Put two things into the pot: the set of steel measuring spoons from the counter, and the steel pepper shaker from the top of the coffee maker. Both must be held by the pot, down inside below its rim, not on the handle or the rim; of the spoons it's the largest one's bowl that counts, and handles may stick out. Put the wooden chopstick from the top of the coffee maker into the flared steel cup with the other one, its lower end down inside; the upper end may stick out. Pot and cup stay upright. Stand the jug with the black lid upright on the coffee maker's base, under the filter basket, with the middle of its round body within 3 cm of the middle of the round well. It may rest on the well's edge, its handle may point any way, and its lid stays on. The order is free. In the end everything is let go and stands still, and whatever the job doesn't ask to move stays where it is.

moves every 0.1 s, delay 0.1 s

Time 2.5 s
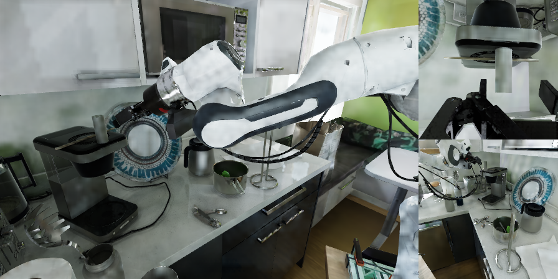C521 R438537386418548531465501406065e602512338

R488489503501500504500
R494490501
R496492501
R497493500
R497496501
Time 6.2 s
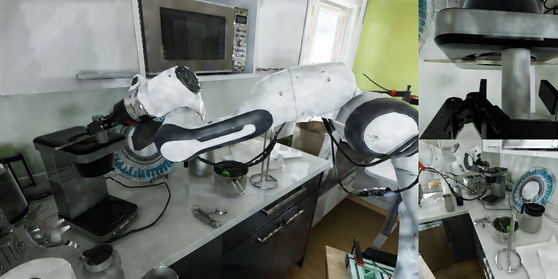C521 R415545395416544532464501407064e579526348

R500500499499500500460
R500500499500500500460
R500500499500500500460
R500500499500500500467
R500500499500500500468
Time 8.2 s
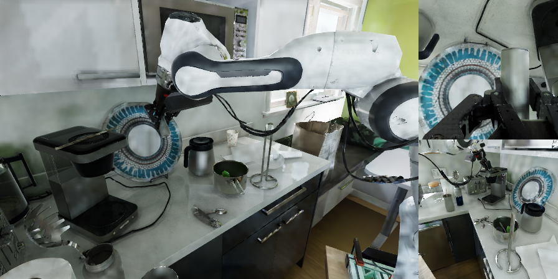C521 R461551418471588538425504434032e589519347

R572541546491518488490
R572544544492517488490
R572546543493516489490
R572548542493515489490
R572549541493514490490
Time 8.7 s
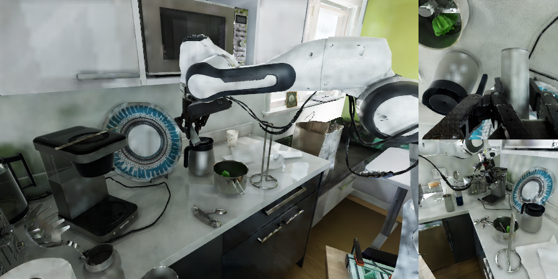C521 R486568435494595531415512448032e592519351

R572549541494514490490
R571549541494513490490
R570550541494512490490
R564547539494511491490
R560544538495511491490
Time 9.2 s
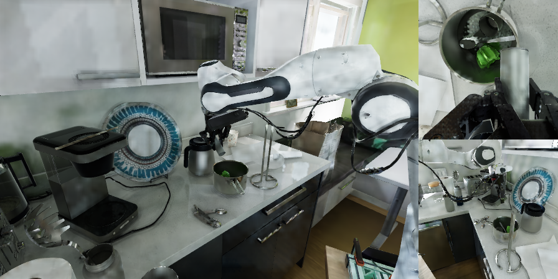C521 R511586450512597521410520460032e593519356

R549535531496509493490
R539528525497508494490
R525516516499505497490
R514507509500504498490
R508501505
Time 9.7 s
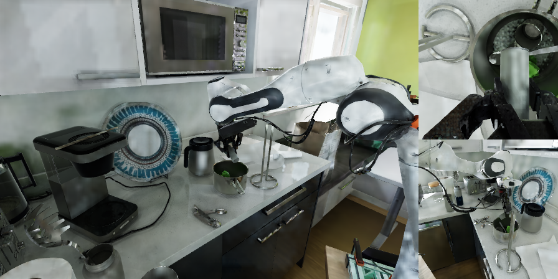C521 R526599460522597514409525467032e592522361

R506498503
R505497504
R505497504
R505497504
R505498503
R503498502
R502498501
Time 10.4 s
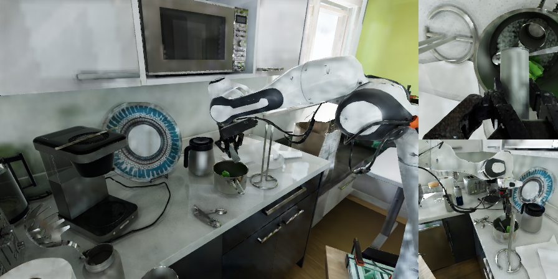C521 R528599461523596514409526468032e592522362

hold
hold
hold
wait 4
R503513500
R504526499
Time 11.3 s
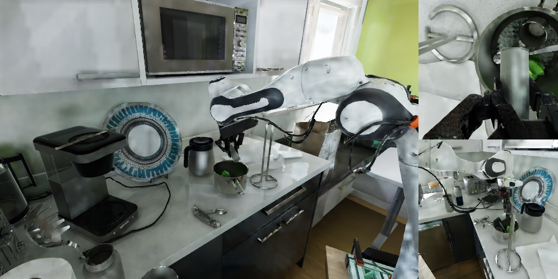C521 R528599461523596514408526469032e593522362

R505539499
R505548501
R504549503
R504548505
R503543505502499502490
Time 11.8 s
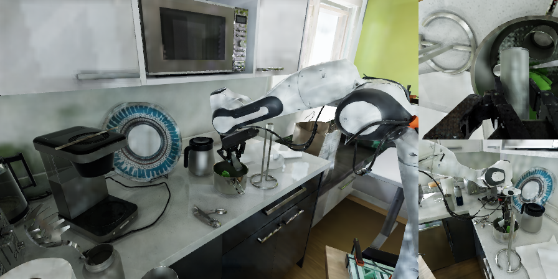C521 R531611459524596512409527469032e592522362

R503539506502499502490
R503535506502499502490
R503532506502499502490
R502531506502499502490
R502530507502499502490
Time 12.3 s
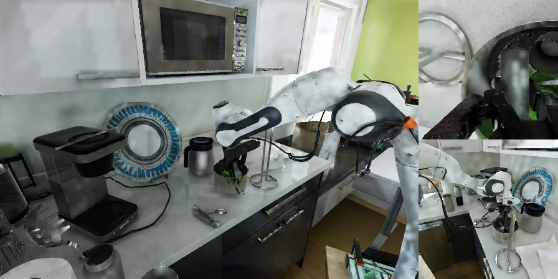C521 R533623460524596512409527469032e592524363

R501523507
R499516506
R498509506
R497506506503500501490
R497505506503500501490
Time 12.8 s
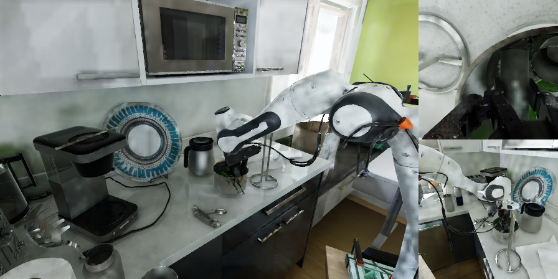C521 R534628460524596512409527468032e591524364

R497506506
R497506504
R498505503
R499503502
hold
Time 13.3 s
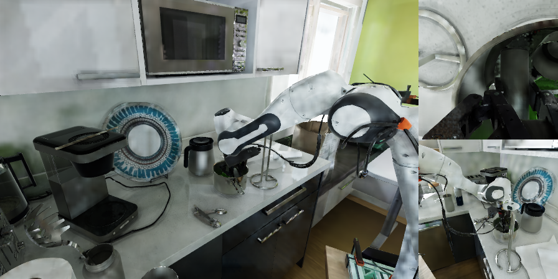C521 R533630461523596514409526469032e591525364

hold
hold
hold
hold
hold
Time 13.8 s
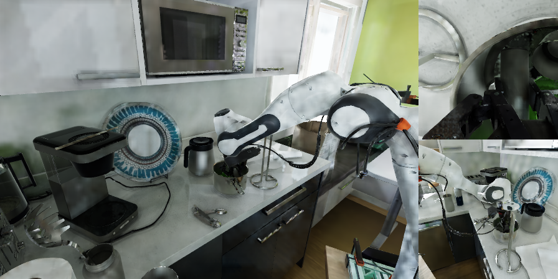C521 R533630461523596515409527469032e590525364

hold
R501499500500500500514
R500499500500500500509
R500499499500500500509
hold
R497486498
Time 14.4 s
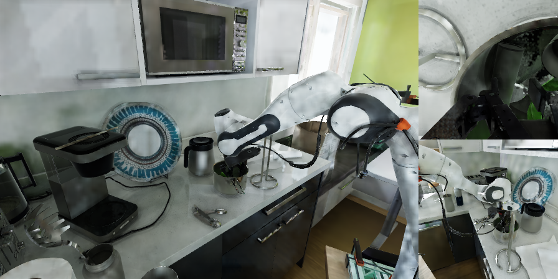C521 R533630462523596515409527469041e590525364

R495473498
R493460497
R493451494
R491440494499499500500
R488434495500498502500
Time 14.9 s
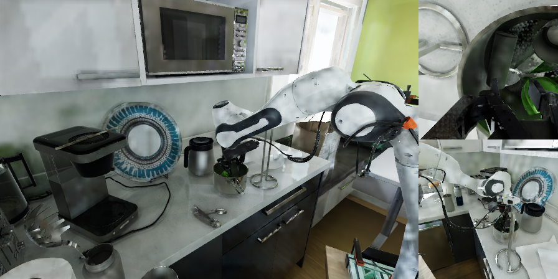C521 R530619462522596517408526470041e592523363

R473447501507495508500
R459464506512492513500
R448484509516489517500
R443498510519488519500
R443505509519489520500
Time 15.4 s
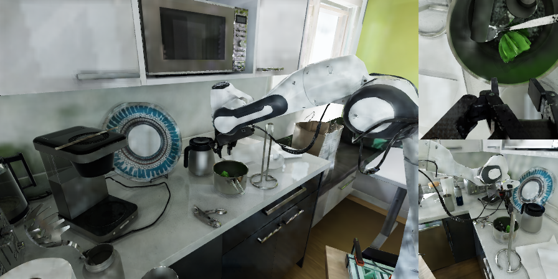C521 R516601466505594533408517466041e594520359

R443506507519489521500
R444504507519489521500
R443503509520489521500
R446505511519490520500
R449506513517491518500
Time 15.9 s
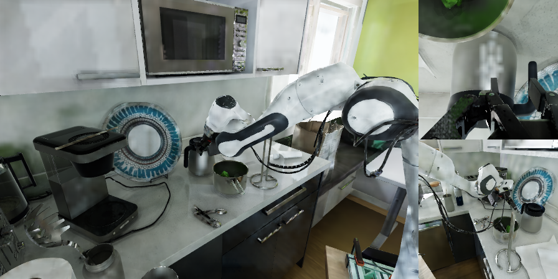C521 R492600471474579556411502455041e592521358

R459507512514493515500
R466505512511494512500
R478503511508497507500
R486500510505499503500
R492499509503500501500
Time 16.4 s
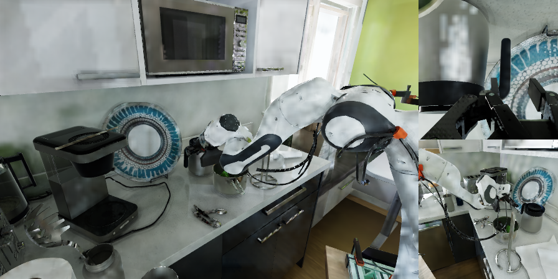C521 R479602472456563564415495447041e584527360

R495499507
R497499507
R498501507
R498502506
R498502504
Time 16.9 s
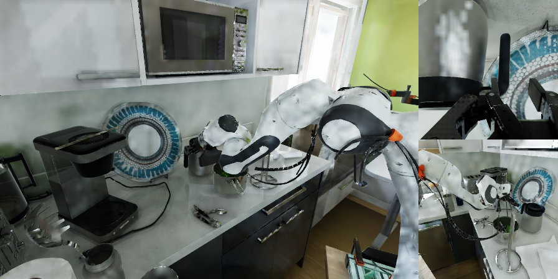C521 R478601474456562565416496447041e583528360

R499502502
hold
hold
hold
hold
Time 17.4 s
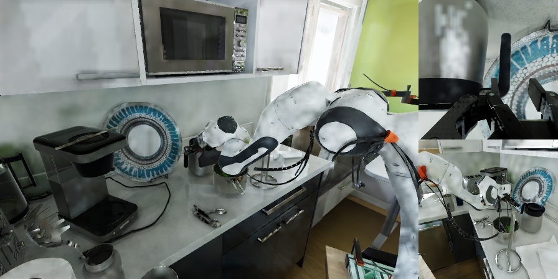C521 R478602475456562565415496447041e581529361

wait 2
R496507507500500500495
R490514514500500500495
R485520520
R481524523
R481523522
R481520520
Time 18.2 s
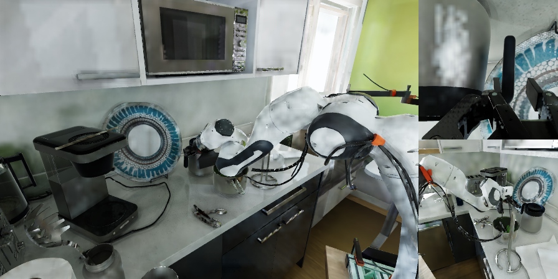C521 R475607479457562566415497447036e579533364

R483516518
R484513516
R486511515
R487511514
R488512514
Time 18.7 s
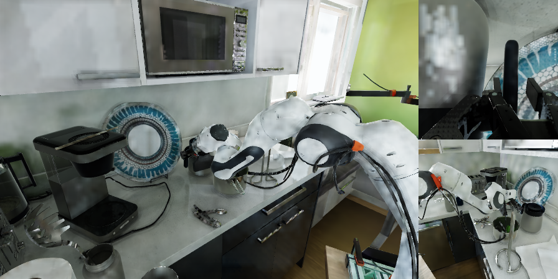C521 R471612484456561566415496447036e575540369

R488513514
R491510510
R494507507
R496504504
R497502502
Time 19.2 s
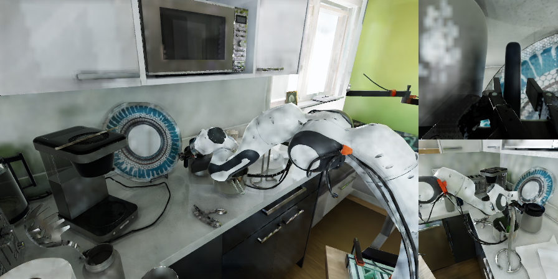C521 R468615488455560566416496446036e573545372

R498502502
R500502501
R501502501
R501502501
hold
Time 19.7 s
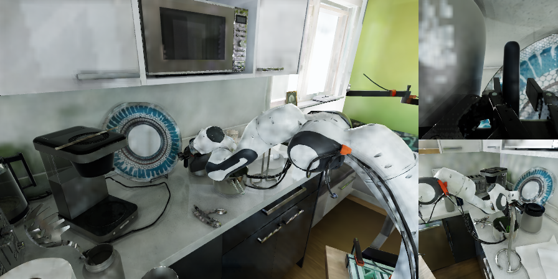C521 R467616488456561565416496447036e573546373

hold
hold
hold
hold
R501499500500500500464
R501499500500500500464
